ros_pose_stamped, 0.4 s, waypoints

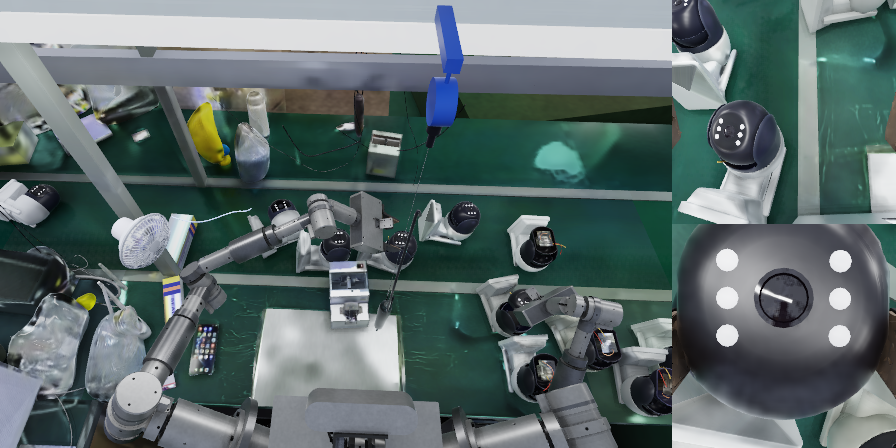R 392 -531 219, 38 -10 -92, 41 -87 27, 73. L 526 -111 376, 16 -71 -69, -98 -3 -19, 78. Camera -103 36 1376, 55 2 -83, 4 -100 1
right_pose: {position: {x: 0.3920, y: -0.5308, z: 0.2186}, orientation: {x: 0.951, y: 0.235, z: 0.174, w: 0.097}}
right_gripper: {position: 0.0728}
left_pose: {position: {x: 0.5258, y: -0.1111, z: 0.3762}, orientation: {x: 0.634, y: -0.667, z: 0.337, w: 0.202}}
left_gripper: {position: 0.0780}

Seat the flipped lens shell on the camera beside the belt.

right_pose: {position: {x: 0.3915, y: -0.5316, z: 0.2183}, orientation: {x: 0.952, y: 0.234, z: 0.173, w: 0.098}}
right_gripper: {position: 0.0669}
left_pose: {position: {x: 0.5264, y: -0.1083, z: 0.3790}, orientation: {x: 0.596, y: -0.701, z: 0.347, w: 0.181}}
